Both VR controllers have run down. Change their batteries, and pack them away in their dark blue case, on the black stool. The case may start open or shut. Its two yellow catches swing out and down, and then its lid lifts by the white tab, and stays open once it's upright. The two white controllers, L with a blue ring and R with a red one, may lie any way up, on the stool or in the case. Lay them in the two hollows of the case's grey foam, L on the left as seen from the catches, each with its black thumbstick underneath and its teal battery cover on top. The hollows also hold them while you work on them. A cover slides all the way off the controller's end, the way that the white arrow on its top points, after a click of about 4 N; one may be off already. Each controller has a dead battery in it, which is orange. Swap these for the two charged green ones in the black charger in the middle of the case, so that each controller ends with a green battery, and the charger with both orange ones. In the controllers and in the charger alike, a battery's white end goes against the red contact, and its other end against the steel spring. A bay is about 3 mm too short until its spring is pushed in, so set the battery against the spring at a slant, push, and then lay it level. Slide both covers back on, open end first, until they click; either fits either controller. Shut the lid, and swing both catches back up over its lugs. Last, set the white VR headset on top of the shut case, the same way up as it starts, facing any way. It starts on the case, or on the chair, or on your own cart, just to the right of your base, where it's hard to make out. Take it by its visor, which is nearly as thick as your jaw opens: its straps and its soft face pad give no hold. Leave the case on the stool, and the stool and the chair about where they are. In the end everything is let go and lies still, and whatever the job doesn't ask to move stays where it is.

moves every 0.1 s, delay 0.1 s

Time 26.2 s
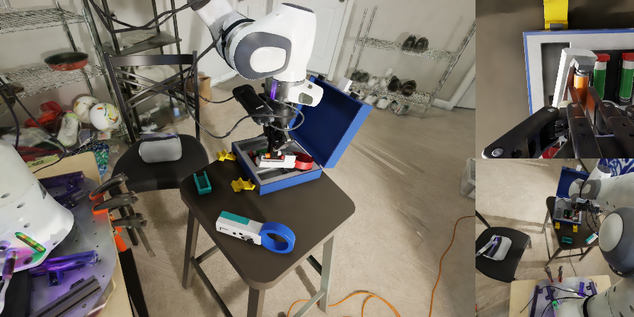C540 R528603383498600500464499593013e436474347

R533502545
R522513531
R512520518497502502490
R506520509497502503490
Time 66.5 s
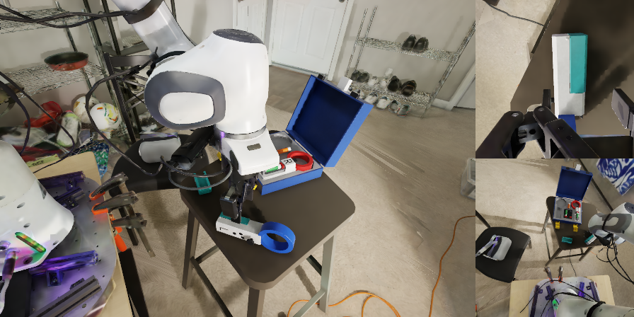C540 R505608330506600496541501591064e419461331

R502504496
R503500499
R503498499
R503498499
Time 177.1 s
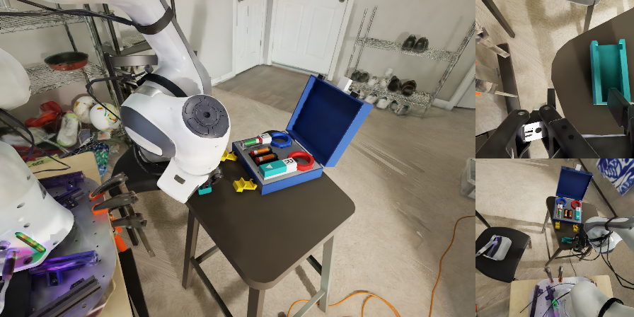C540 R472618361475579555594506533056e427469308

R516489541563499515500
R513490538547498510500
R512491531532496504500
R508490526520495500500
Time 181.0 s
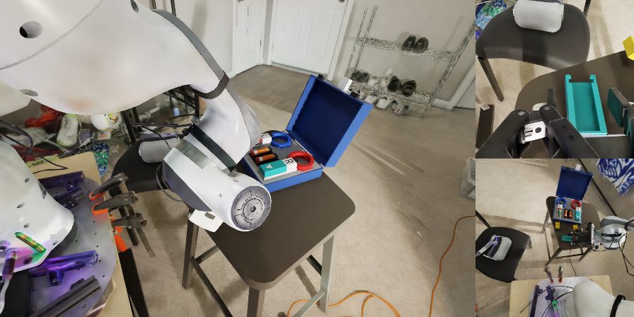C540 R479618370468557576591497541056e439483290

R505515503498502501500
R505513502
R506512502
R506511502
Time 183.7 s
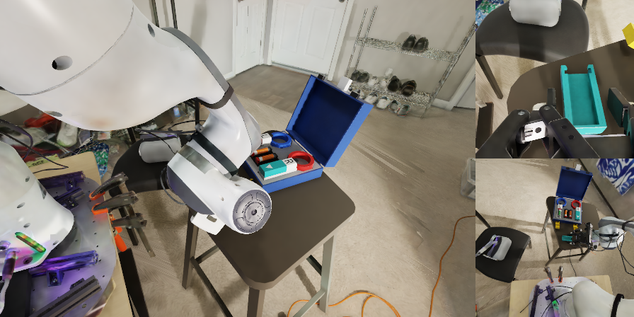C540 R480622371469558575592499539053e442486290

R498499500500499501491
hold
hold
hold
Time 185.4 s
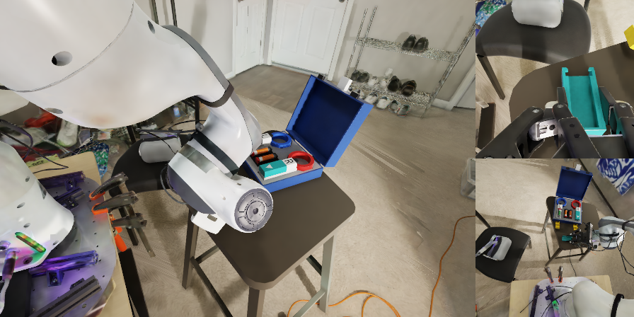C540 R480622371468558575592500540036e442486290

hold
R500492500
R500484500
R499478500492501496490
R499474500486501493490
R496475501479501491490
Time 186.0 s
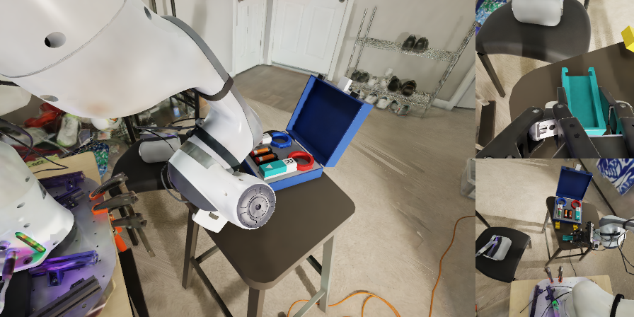C540 R481618370468561572591499541036e439481294

R492480499474502489490
R490486497471502487490
R489490495470502487490
R489493493470502486490
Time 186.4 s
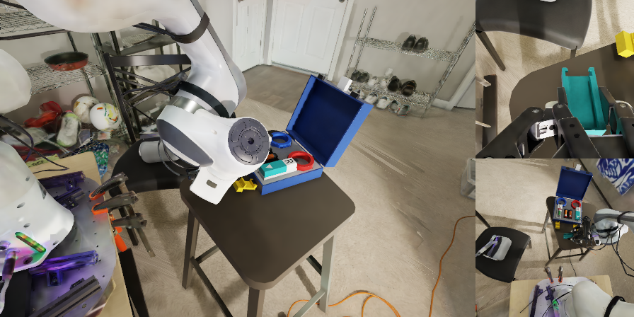C540 R481613372475579555591500541036e430470308

R491494492470502486490
R492496490470502486490
R493497489470502486490
R494498489471501486490
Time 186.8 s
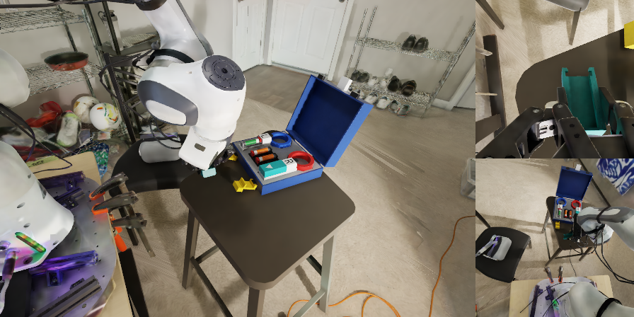C540 R480611372486594530592501540036e420462324

R496499489472501486490
R497500490473501486490
R498500492474501486490
R498501495476501486490
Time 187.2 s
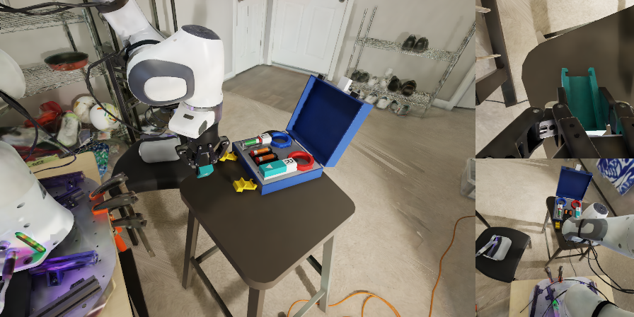C540 R480611369498600499591502540036e414459332

R497502497477501487490
R496503498476501488490
R498502500476501489490
R499503504477501489490
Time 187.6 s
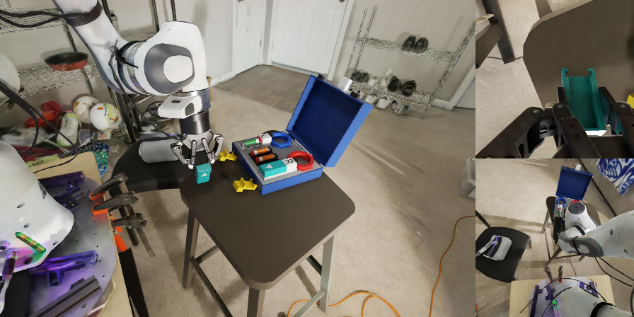C540 R479610366513595471592500539036e413460335

R499507507478500491490
R497513508481500493490
R496519508484500496490
R496524508491500499490
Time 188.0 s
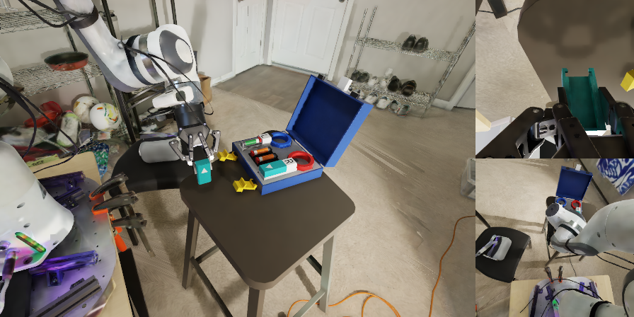C540 R480608365524582449592497539036e417462339

R495526508496499502490e532516511
R495524507500499504490e523512508
R494519506501499505490
R493515507501499504490
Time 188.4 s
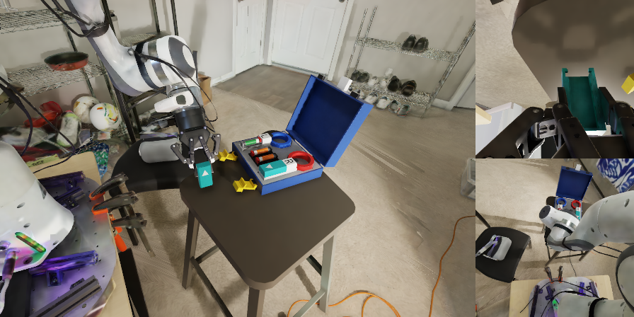C540 R481611365525580445593497538036e423464341

R492513507502498504490
R491513507502498504490
R491513507501498505490
R492512506502498504490
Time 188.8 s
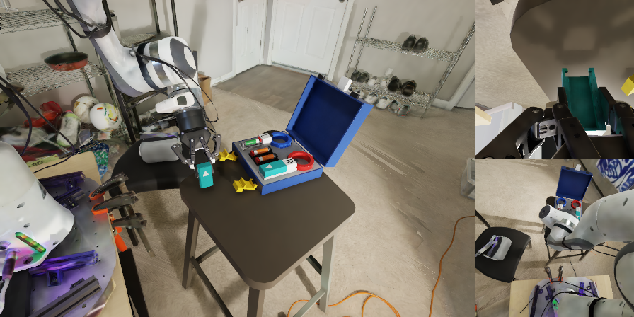C540 R480612366525580445593497538036e424465342

R494509505502498504490
R497505505502499502490
R500502504
R501500503
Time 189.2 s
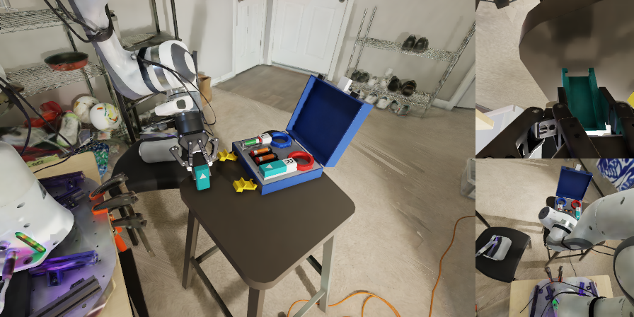C540 R478615367523581446592499538036e426466342

hold
hold
R500499498
R500499498
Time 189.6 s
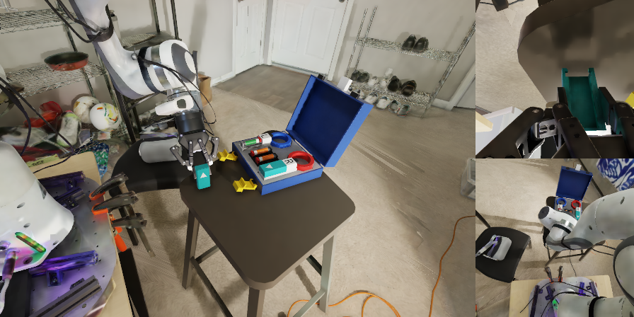C540 R479615368523581447592499539036e426466342

R500499498
R500499498
hold
hold
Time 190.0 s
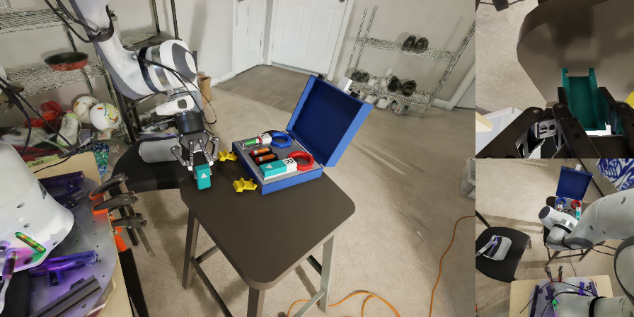C540 R479615367523581447592500539036e426466342

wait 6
R499500499
R499502499
R500503500
R500505500
R500506500
R500508500
R500508501
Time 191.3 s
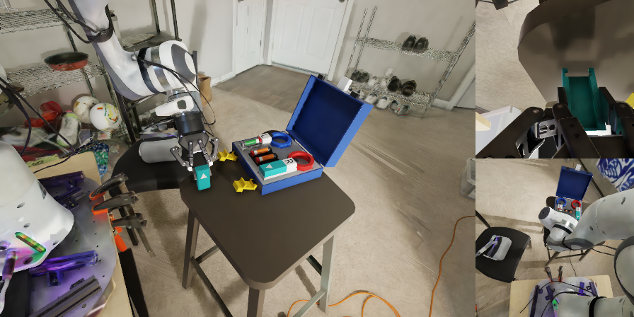C540 R479615367524581447592500540036e426466342

R500508501e504504506
R500507501e504504506
R499507501
R499505501
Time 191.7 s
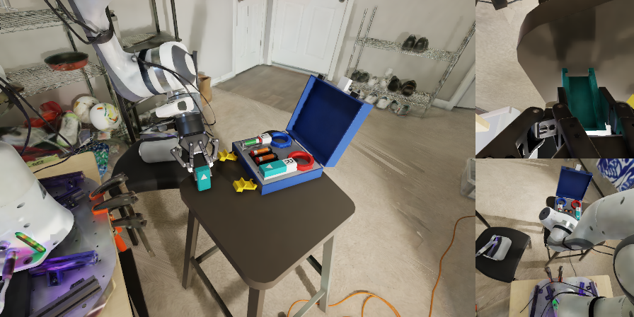C540 R479616367524581447591500540036e426466342

R499505502
R499505502
R499504502
R500503502
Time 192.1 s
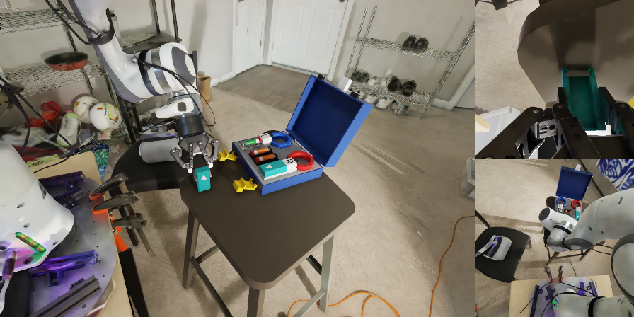C540 R478617367524581447592500540036e426466343

R501501502
R501501502
hold
hold
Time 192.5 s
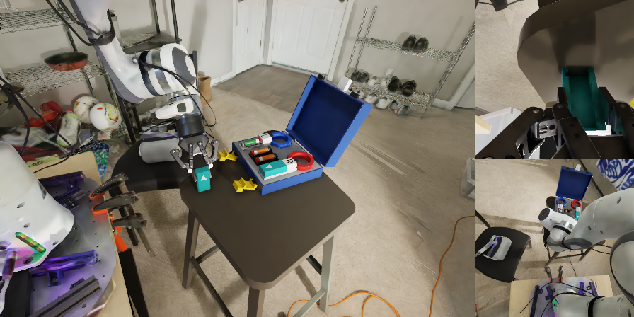C540 R479617367524581447592499539036e427467343

hold
hold
hold
R499501500499500501514
R499501500499500501508
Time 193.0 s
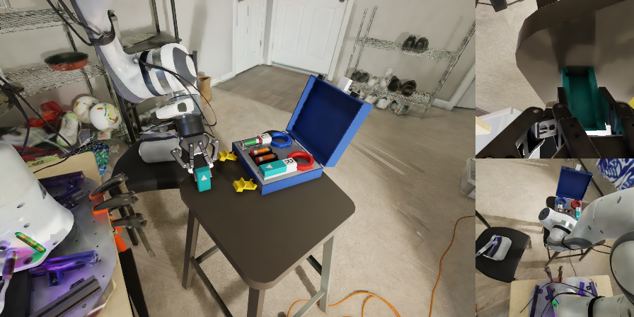C540 R479617367524581447592499539036e427467343

R499501500499500501508
hold
R500498498
R501496498
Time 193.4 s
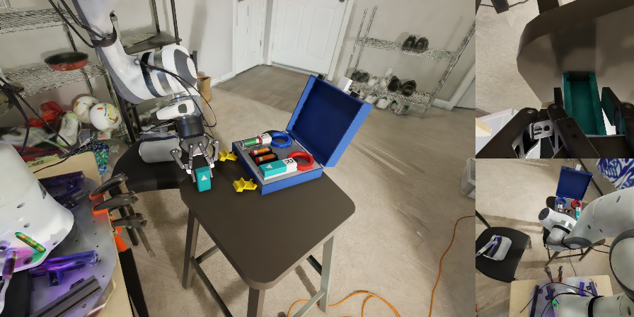C540 R478618368523582447592500539044e428467343

R501495497
R501495497
R500496498
R500496498
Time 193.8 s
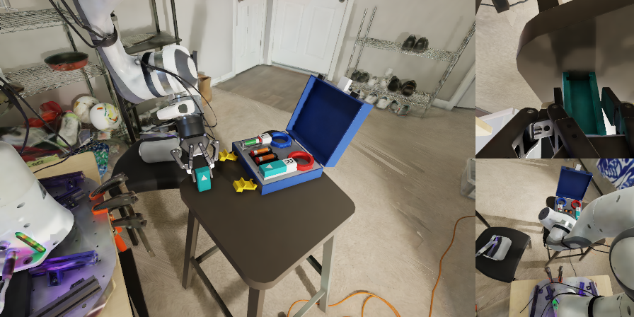C540 R479618367522581446592500538044e428468343

R500496499
R500496499500499500524
R500497500500499500524
R499498499500499500521
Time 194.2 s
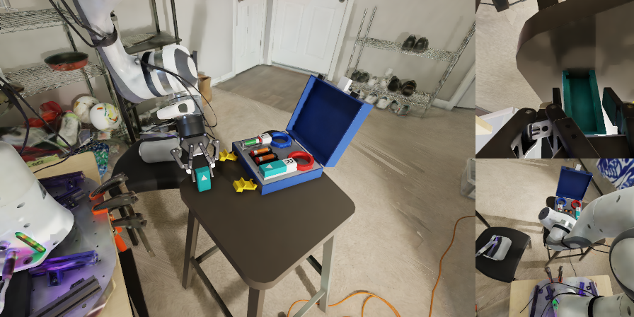C540 R479617367523581446592500538055e428467343

R499499499500499500513
R498500499
R498500499
R498500499
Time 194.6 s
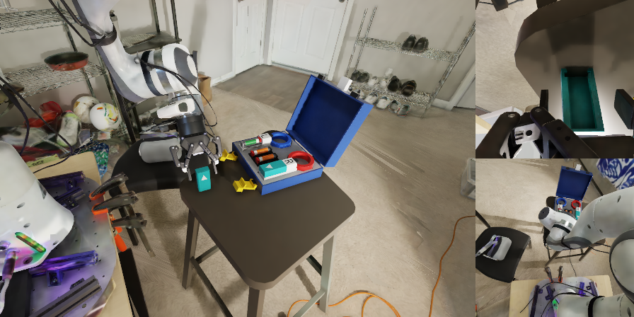C540 R479617367523581446592500539068e427467343

hold
hold
hold
hold
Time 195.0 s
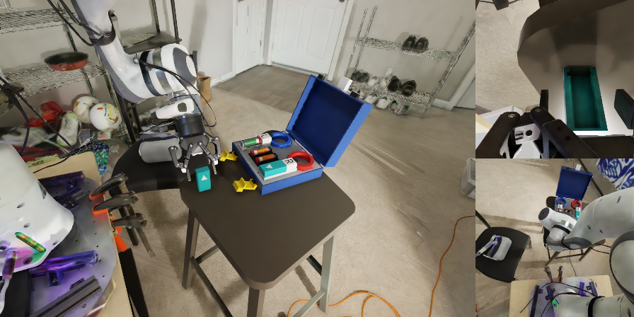C540 R479617367523581446592500539068e426467343

hold
R498492505
R497482508
R496473510504500502500
R498467508506500502500
R501470500513500505500
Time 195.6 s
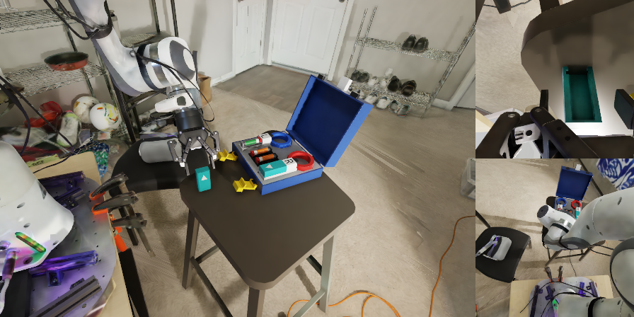C540 R477611370521583448592501539068e421464342

R503476494520500507500
R506482487525500509500
R507486483526499509500
R508488483527499508500
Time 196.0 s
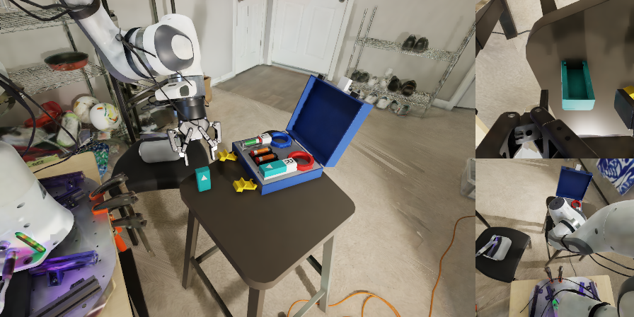C540 R478605370511594468592502538068e410459338

R507490484527499508500
R507492485526499508500
R508494486526499508500
R508497486526499508500
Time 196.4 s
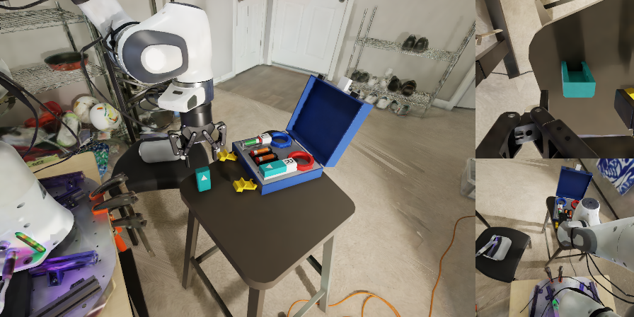C540 R479602366500600496592501539068e402457335

R508499488526499508500
R507503489525499509500
R504505491525499512500
R505507493526499513500
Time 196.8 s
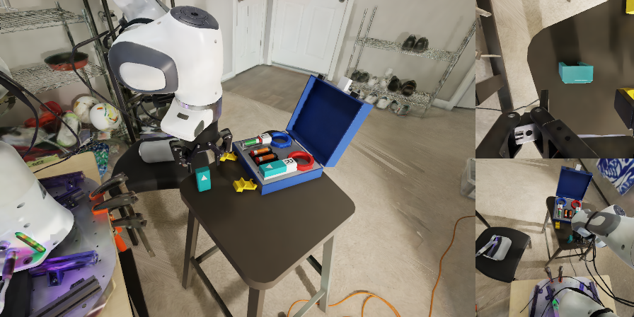C540 R480601361493597522592497539068e403457332

R509509494527499514500
R511512493528499514500
R512514493529500515500
R512516494528500515500
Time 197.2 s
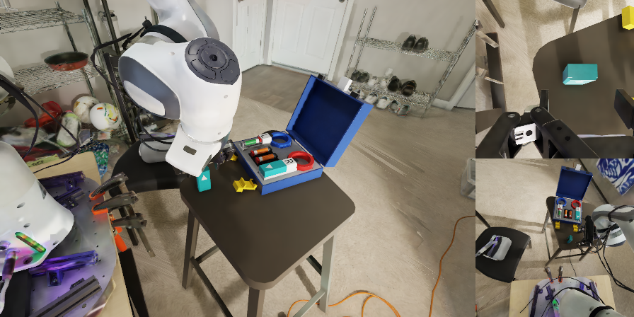C540 R480602359482587547592497540068e411459328

R512517495528500515500
R512518496527500514500
R511519497527500514500
R509521499527500514492e569544471
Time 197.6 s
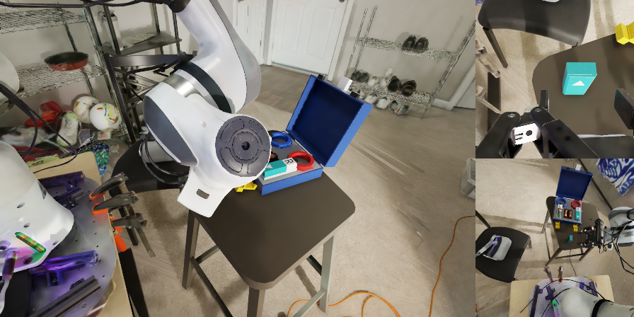C540 R481604357473569567592497540068e426465321

R508522499527500515492e567549471
R507523500526500514493
R506524500524500514500
R503523503518500512500
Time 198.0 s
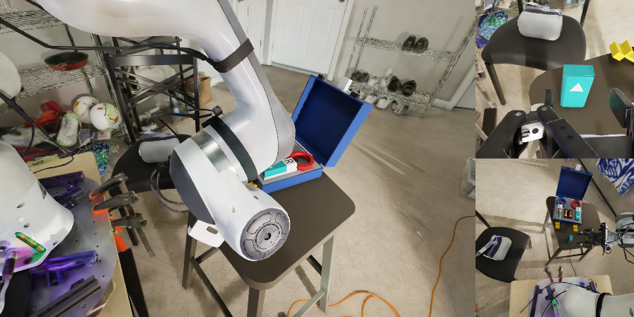C540 R482607358467547582592496540060e440474314

R500521506512500509500
R500515505507500507500
R500509504504500506500
R501505501502500505500
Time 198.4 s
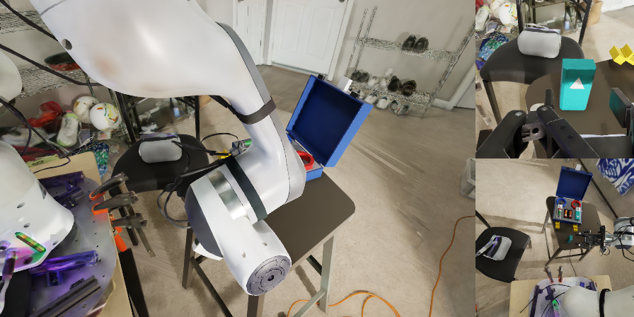C540 R482612360465538586592496539060e447482311

R500503499502500504500
R499504499501500505500
R498504499501500505500
R499505498501500505500
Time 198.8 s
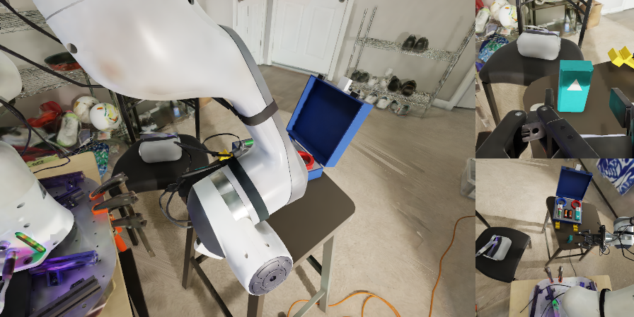C540 R482611360465537586592496540060e448483311

R499505498500501504500
R500504497500501503500
R500502497
R500499497
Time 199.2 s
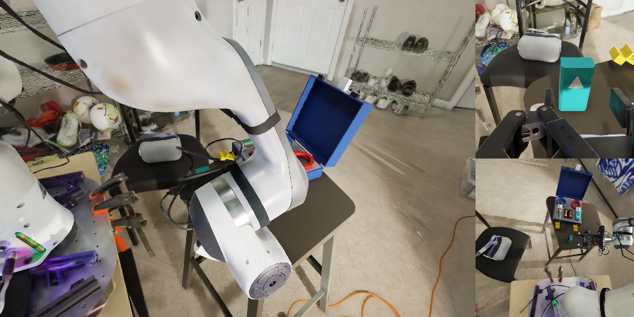C540 R482613360464535587592498539060e449484310

R500498498
R499498499
R498499499
R498499500
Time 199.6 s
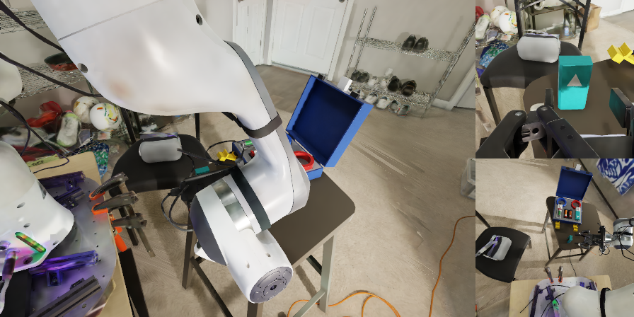C540 R483613360464534587592499538060e450485310

R498499500
R498499500
R498499500
R498499500
R498499500
R498499500
R498499500
R498499500
R498500500
R498500501
R498500501
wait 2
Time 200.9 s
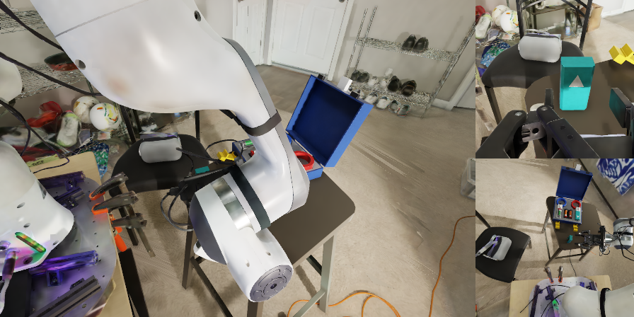C540 R482613360464535587592499539060e449484310

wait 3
R498503505
R496505510
R496505509
R497505511
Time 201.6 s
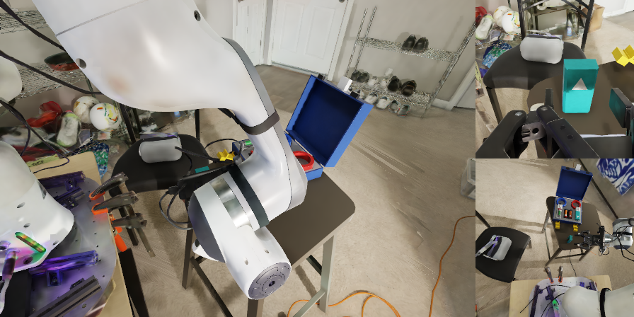C540 R480613361462534586592500540060e449484310

R499506512
R500507512
R502506511
R503506511500503498500
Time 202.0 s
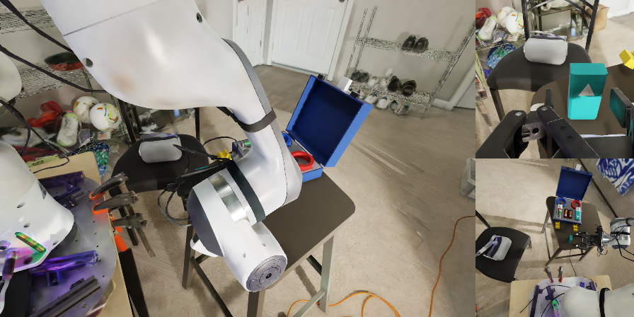C540 R478613363461534585591501541060e450484311

R503506511500503498500
R504505510500503498500
R504505510500503498500
R504506511500503498500
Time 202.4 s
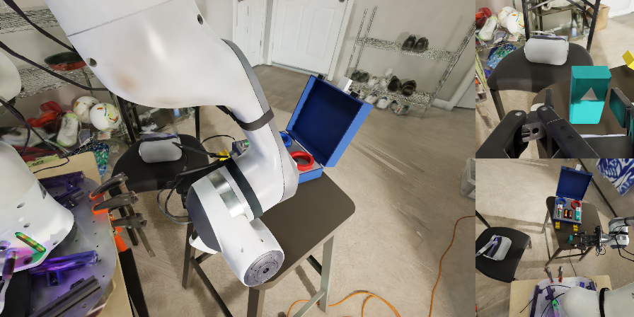C540 R478614365461534585591501542060e450484312

R505505509500503498500
R505505508500503498500
R506504506500503498500
R506504505500503498500
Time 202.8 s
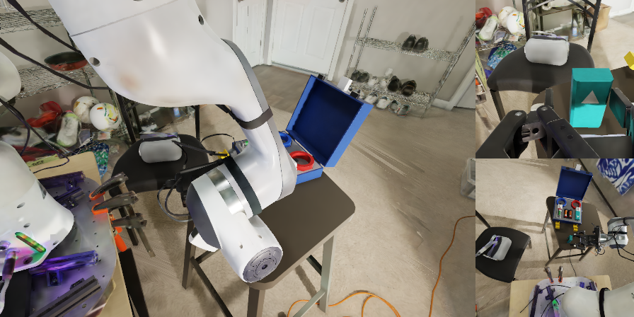C540 R477614366460535585591501542060e450484313

R507504505500503498500
R507504505500503498500
R505503504500503498500
R503503503
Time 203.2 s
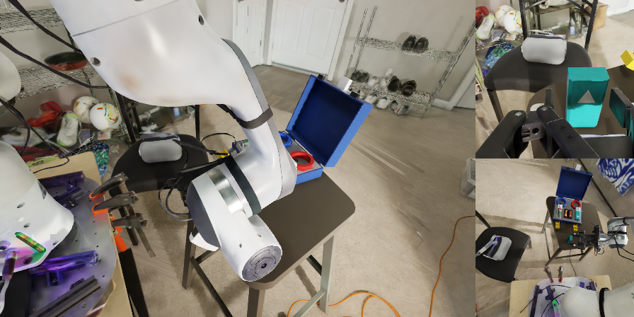C540 R478615367463535586592501540060e450484313

R501502501
hold
hold
hold
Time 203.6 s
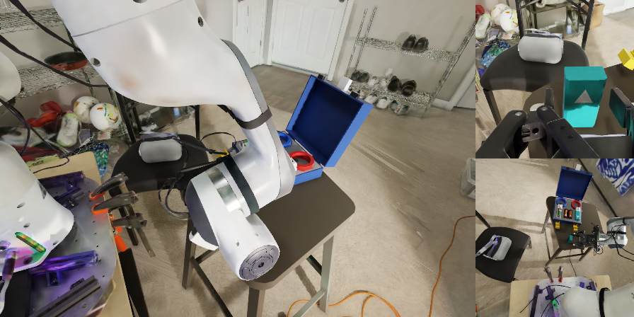C540 R479615367464536586592500539060e450484313

hold
hold
R501500498
R501500498501500500484
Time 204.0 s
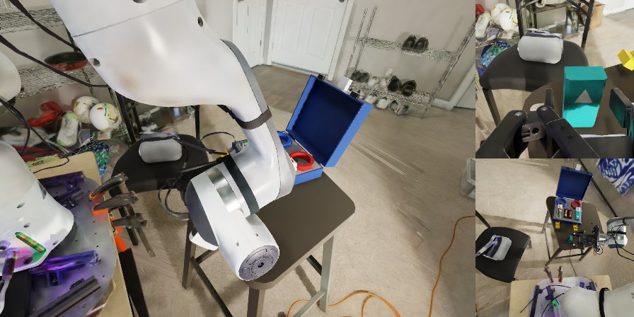C540 R479615367464536586592499539060e450484313

R500500499501500500484
R500500499501500500487
hold
hold
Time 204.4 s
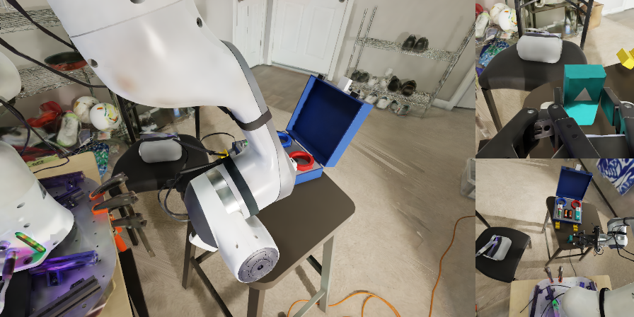C540 R479615367464536586592499538043e450484312

hold
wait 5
R501499500500499501460
R501498500500499501460
R501498500500499501460
